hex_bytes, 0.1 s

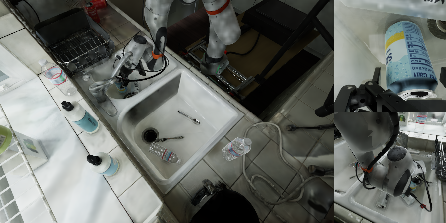R -314 838 650, -51 85 -14, 29 1 -96, 85. Camera 723, 0 89 46, 100 0 0

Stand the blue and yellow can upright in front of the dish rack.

8018098037FD7F77F2528
